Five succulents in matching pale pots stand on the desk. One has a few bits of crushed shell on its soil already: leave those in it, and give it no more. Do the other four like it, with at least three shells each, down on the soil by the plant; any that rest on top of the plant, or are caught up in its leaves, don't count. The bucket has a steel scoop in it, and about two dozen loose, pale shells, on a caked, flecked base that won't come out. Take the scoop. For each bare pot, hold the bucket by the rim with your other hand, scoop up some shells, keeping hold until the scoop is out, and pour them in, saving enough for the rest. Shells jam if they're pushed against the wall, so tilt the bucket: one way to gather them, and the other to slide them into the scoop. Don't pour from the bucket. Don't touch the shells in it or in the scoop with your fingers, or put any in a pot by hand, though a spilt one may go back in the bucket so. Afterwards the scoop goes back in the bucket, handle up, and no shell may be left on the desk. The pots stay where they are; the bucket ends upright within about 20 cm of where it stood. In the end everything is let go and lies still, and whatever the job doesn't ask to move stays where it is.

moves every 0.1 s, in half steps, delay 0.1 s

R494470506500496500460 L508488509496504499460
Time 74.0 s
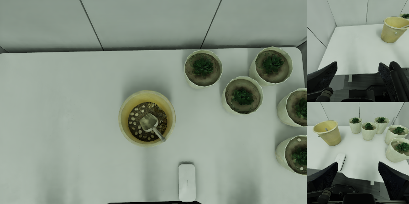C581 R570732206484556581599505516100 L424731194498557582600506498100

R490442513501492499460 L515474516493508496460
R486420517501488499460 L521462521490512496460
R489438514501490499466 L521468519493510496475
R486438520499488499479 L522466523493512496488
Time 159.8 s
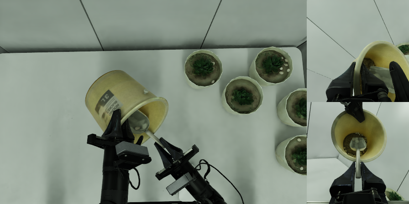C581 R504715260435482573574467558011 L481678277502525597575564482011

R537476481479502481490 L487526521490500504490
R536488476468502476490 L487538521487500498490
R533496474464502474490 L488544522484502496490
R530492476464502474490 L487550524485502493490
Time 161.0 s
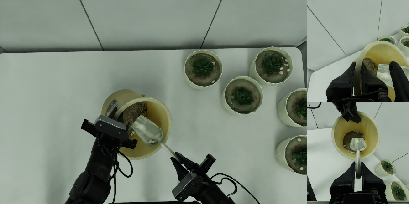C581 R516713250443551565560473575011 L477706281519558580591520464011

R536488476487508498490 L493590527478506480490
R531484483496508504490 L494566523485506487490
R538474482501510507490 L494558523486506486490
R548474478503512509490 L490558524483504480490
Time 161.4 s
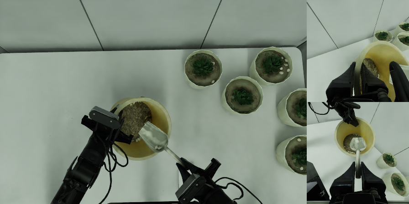C581 R520713246447559561561477576011 L476720282528567569592502462011

R564482494507520513490 L488552525479502473490
R575488514513526513490 L484548527476498470490
R580494531517530514490 L483538525479494470490
R582492538520534514490 L483530520481492471490
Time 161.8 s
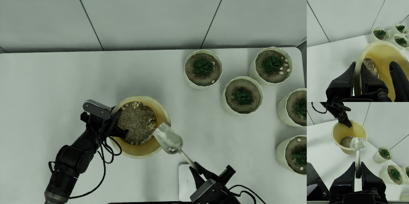C581 R530713244451557566569479569011 L474727284539570560591481463011

R570488538521530513490 L486522517485492476490
R570484535518530513490 L487522513482492476490
R579482538518532510490 L486524511480492474490
R572480533515528507490 L489524508480492477490
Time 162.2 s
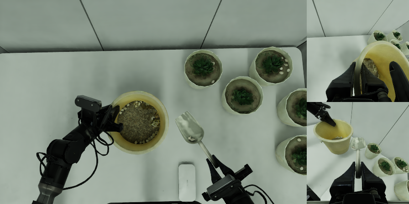C581 R542716249462551577581478554011 L472730287546568556589464471011

R572486531514528506490 L490524507479492476490
R576494529511530503490 L491524506476492473490
R570496526511528503490 L494522503478494474490
R569504525508528503490 L496520501478496474490
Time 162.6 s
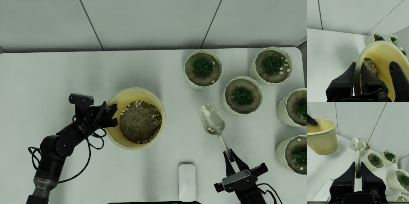C581 R554718254474549583589479540011 L470732288552567553584450480011

R572514525510528502490 L497518500478496474490
R577522525508528500490 L497518500475496471490
R555512519508520500490 L500516497480498477490
R554516518507518499490 L501514496482498479490
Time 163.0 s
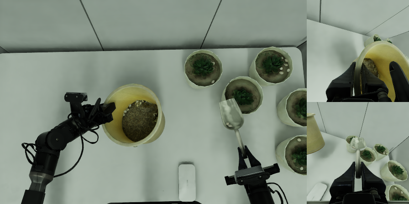C581 R566722256487548587594478526011 L468734289558564550578439488011

R558526519506522500490 L503514494480500477490
R566532519504524499490 L504516493478500474490
R554524518503520500490 L504516490479500479490
R548518515503516500490 L507512490482502481490
